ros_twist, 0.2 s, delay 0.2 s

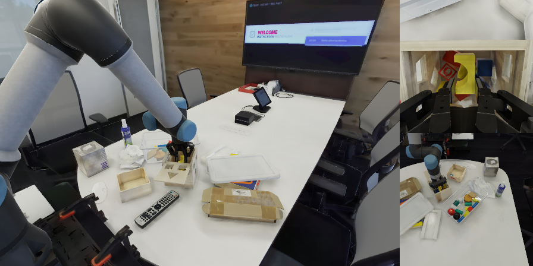R 619 71 109, 0 0 -100, 49 -87 0, 29. Camera 65 -487 651, 70 55 -46, 62 -79 -1

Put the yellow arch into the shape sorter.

twist: {linear: {x: -0.010, y: 0.004, z: 0.064}, angular: {x: -0.01, y: 0.01, z: -0.07}}
gripper: {position: 0.044}
